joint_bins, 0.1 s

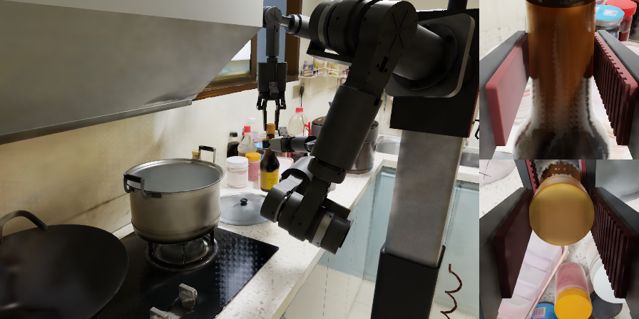R joints 6 85 29 -46 80 100 -69, 436 17 259, 0 -1 -100, 73 69 0, 32. L joints 77 86 -34 -102 54 46 -76, 437 16 194, 76 -59 -25, -61 -79 0, 34. Camera -176 1043 529, 56 -77 -31, -81 -59 0

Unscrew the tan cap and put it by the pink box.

129 128 127 128 129 128 89 0 128 128 128 128 128 128 128 0
